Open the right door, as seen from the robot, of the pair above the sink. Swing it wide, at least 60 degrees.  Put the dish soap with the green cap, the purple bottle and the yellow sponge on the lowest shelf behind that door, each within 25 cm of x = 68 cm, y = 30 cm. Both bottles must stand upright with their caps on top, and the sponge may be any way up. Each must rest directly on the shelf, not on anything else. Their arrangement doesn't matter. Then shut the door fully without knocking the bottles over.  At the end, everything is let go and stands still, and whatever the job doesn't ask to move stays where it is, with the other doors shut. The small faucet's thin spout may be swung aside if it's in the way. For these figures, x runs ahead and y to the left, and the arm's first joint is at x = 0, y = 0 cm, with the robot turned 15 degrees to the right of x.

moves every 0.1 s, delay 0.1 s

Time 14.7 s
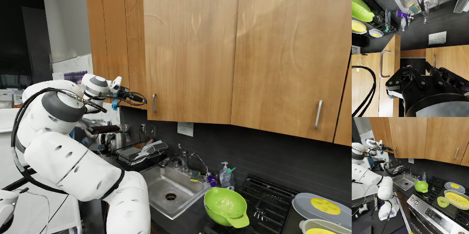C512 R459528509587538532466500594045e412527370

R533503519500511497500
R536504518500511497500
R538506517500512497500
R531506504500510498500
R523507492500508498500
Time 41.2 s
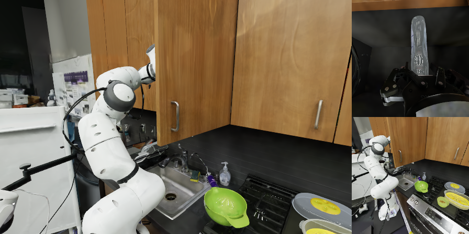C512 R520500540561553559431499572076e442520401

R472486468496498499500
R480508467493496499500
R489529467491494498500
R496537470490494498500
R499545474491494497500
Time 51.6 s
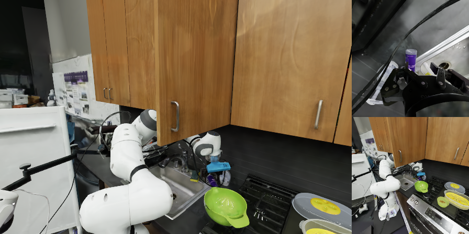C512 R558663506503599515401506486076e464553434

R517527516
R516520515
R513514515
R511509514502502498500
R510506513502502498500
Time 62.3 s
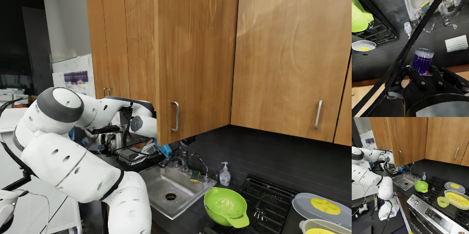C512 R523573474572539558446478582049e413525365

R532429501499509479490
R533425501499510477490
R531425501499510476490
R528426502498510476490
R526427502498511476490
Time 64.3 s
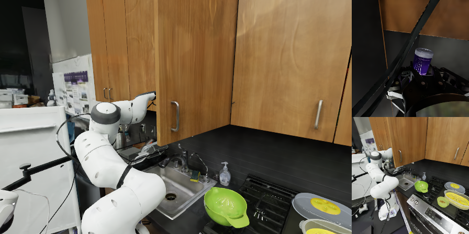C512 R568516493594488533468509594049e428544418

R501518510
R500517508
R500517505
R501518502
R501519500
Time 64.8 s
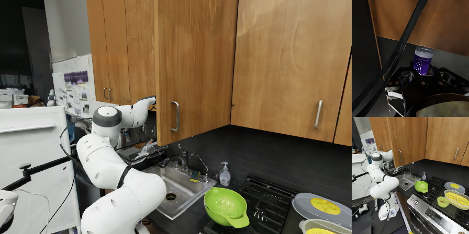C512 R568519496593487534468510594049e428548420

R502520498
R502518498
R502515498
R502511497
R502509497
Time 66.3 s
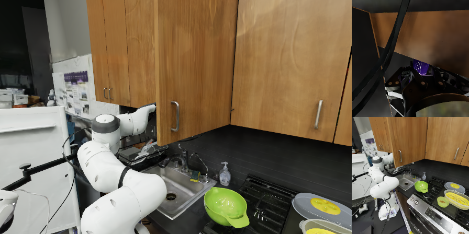C512 R568524496593485533468509594049e426557424

R501503500
R501503500
R501503500
R501503500
R501503500
R501502500
R500502500
R500502500
R500502500
R499502500
R499502500
R498501501
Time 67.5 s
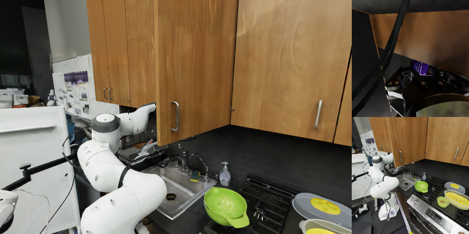C512 R568524496593486533468508594048e426557423

R498501501
R498501500
hold
hold
hold
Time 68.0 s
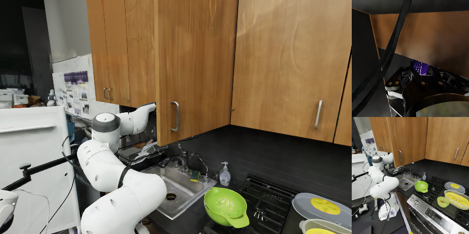C512 R568524496593486533468508594048e426556423

hold
hold
hold
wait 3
R500501500500500500524
R500501500500500500524
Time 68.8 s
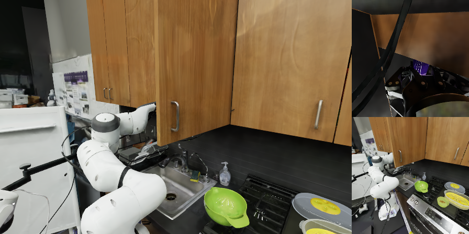C512 R568524496593486533468508594048e426556423

R500501500500500500524
R500500500500500500519
R500494500501500499506
R501490499
R501490499
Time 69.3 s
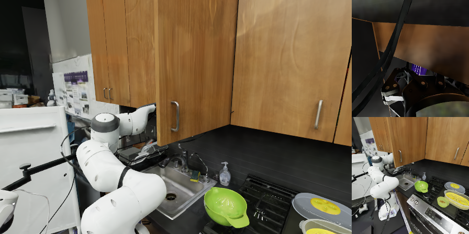C512 R568527496593487533468509594072e425556423

R501490500e504496500
R501492501e504496500
R501495502
R502499500
R503503499
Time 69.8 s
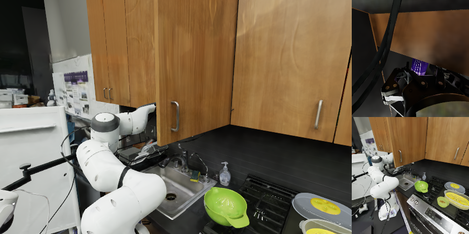C512 R567524496593486533467508594072e425556422

R490500496
R476498493
R462496492500497504500
R451497494500493508500
R456498495500492509500e474458453
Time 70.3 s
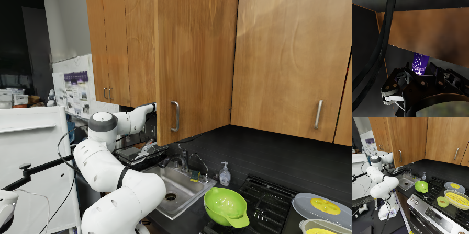C512 R560521494593484533468507594072e422552417

R461499497499488514500e481448445
R467501499500485517500
R465508503500482519500
R461516508500480519500
R469520508499484516500
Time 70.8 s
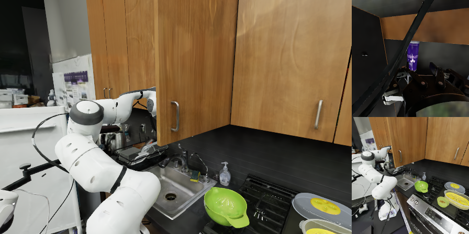C512 R546519492588498547453499588072e416538400

R467527508497487511460e496475457
R465530508496489507460
R462532507495490504460
R469522505496493501460
R470518503497494499474
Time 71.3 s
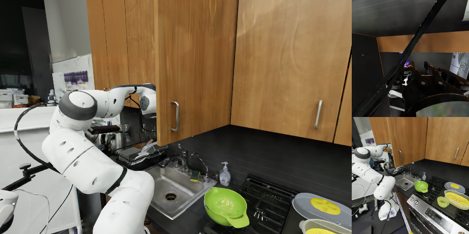C512 R534531494581510557443496582032e414529386

R473514501497496498482
R474513500498496497494e477519492
R475512500498497497500
R477510501499497497500
R481506501499498497500
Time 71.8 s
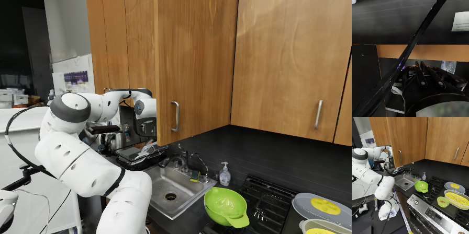C512 R527537494579512560440499580014e411531382

R484505502500498497500
R485505502500498497500
R486505502500498497500
R485505502500498497500
R484505502500498498500
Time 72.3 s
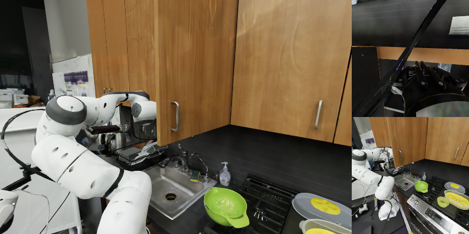C512 R525539493579512560440501580014e408533381

R484505502500498498500
R486503502
R489501501
R491499501
R492498501
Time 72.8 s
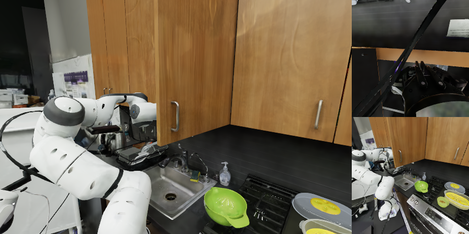C512 R523541494579513561439502579014e407534380

R492498501
R492498501
R492498501
R494498502
R497499501
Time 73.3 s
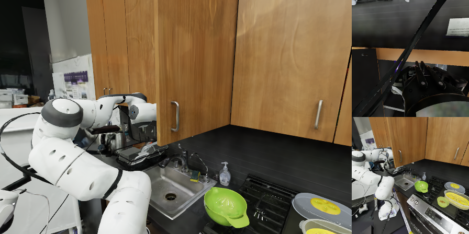C512 R521540494578511561439501579014e406536380

hold
R502501500
R503501500
R503500500
R503500501
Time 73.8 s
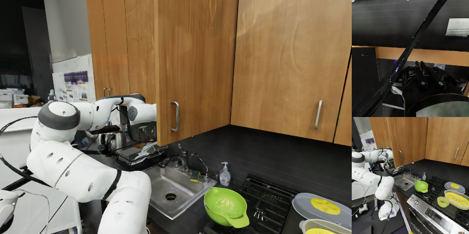C512 R520540494578510561438503579014e404538380

R503500501
R503500501
R503500501
R503500501
R502500501
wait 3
R499498501
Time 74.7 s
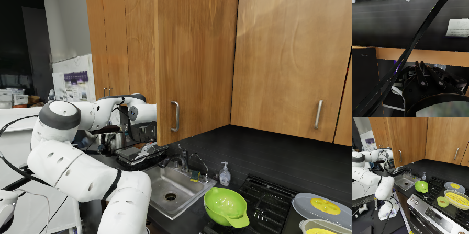C512 R521541494578511561438502579014e405537380

R499498501
R498498501
R498498501
R498499501
hold
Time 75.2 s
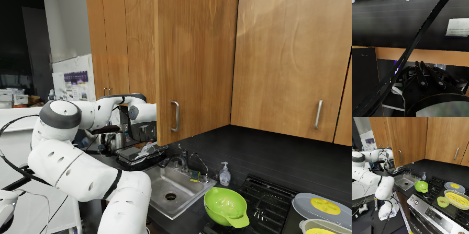C512 R521540494578511561438502578014e405537380

hold
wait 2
R501510506498498501500e500503505
R504537526492494503500e504503516
R506576552484488508500e512503533
R508618572476482514500e522504550
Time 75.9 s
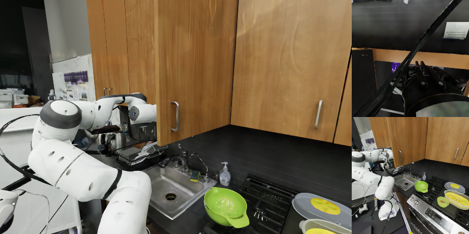C512 R519548500574517566433506574014e406537383

R511599555481487512500e519504544
R508619552479486516500e526505549
R496630549478483521500e531503548
R492602538483486517500e526501535
R485605530483487520500e529499534
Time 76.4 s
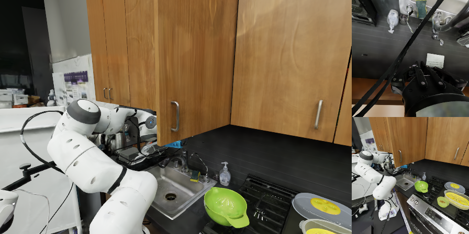C512 R518594521551550570416510554014e413538398

R479595523485488520500e528498529
R478581517488489519500e525497523
R487553508492494513500e518498515
R495528502495498508500
R499514499497500504500
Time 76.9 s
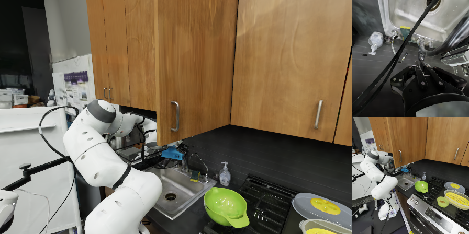C512 R512617527533565568409502542014e420538406

R499511498497500503500
R500512497497501503500
R501513496497501503500
R502512496497501503500
R503510496
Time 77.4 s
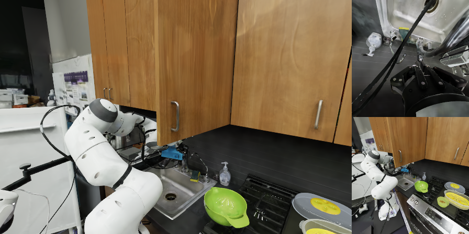C512 R511618527531567567409501542014e421537406

R503506496
R501503497
R500501498
hold
hold
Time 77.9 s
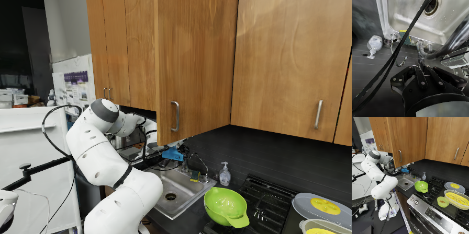C512 R512620527531568566409500542014e422538408

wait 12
R505507508
R510516516
R520522519
R530526522
R539521508501503498500
R542515493502504496500
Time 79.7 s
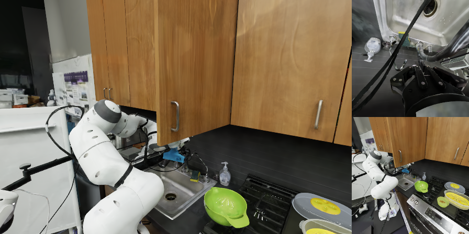C512 R516625528529570565410497543014e424539410

R532509492501503496500
R527506483501503496500
R533505471500505496500
R534505470500505496500
R544505464499507496500
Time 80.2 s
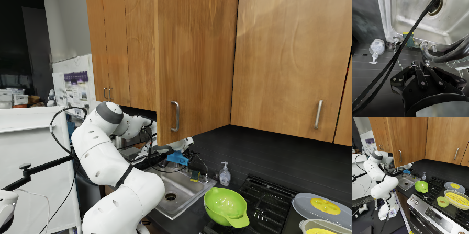C512 R521626524531569566411497545014e425541412

R553505461499508496500
R552505467499508496500
R500500500500500500500
R500500500
R489499510
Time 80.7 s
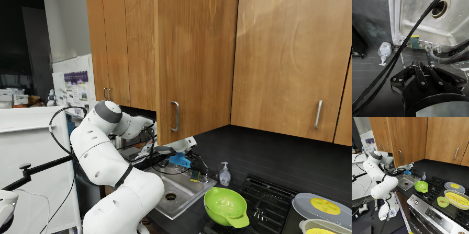C512 R525627519532570564412497548014e424540411

R492498508
R497499506
R500499505
R502499504
R502499504
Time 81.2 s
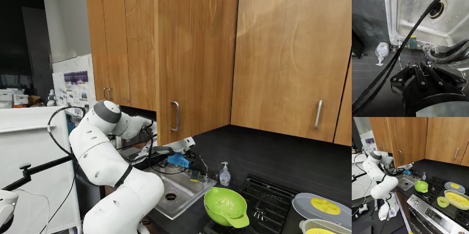C512 R522627520531570564412496547014e424539411

R510498502501501497500
R519498500501501494500
R526498492501503494500
R532498486501504495500
R535499482501505495500
R535500479501506496500
R535501479500506496500
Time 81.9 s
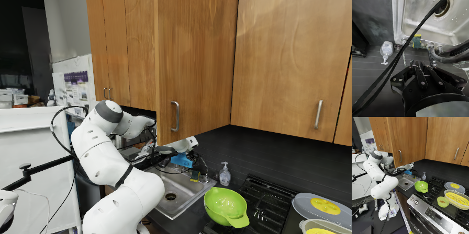C512 R530626516535569564413498550014e426539412

R536501480500505497500
R537501483500505497500
R538501485500505497500
R529502490500503497500
R526502493500502497500
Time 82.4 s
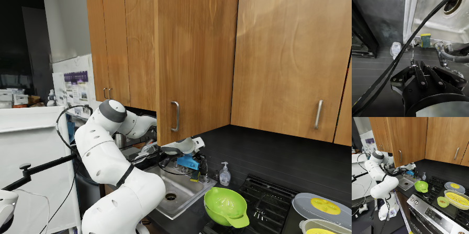C512 R541626511540569561417498556014e429539414

R524501496500502497500
R524501498500502497500
R522501499500502497500
R521501501500502497500
R519501501500501496500
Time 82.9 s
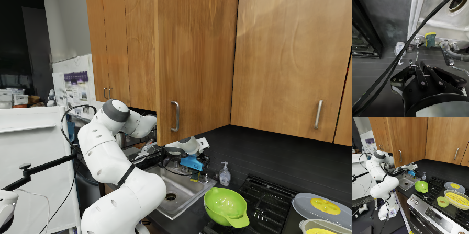C512 R547626509541569560418498558014e431539416

R519502502500501496500
R519503502499501496500
R519503502499502496500
R517504503499501496500
R514504503499501497500
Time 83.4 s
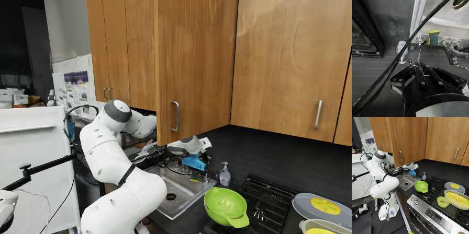C512 R550625509542568560419498559014e433540417

R511505503499501497500
R510505503
R509506503
R509506502
R508506502
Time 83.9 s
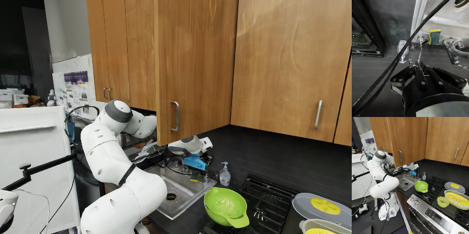C512 R551625509543568560419499559014e433541418

R506505501
R504502501
hold
hold
R499497500
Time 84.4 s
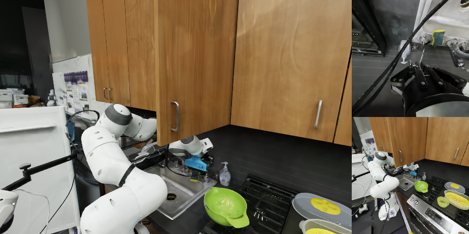C512 R554627509545568558420502560014e432545421

R498497500
R498497499
R498497499
R498497499
R498497499
R498498499
R498498500
R497498500
R497499499
R498499499
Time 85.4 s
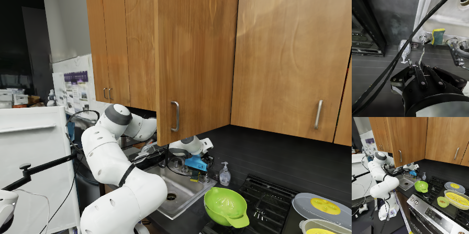C512 R554626510545567559420501560014e432545420

R498500499
R498501498
R499502498
R499502497
R499502498
R499502498
R499501499
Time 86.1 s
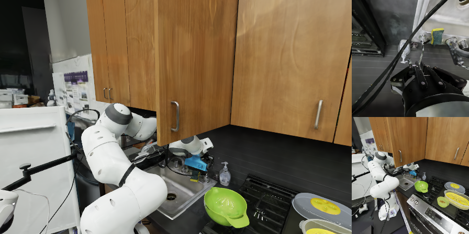C512 R553626510544567559420500560014e433544420

hold
hold
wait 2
R488501506499499501500
R476502513498497501500
R467511520495494503540
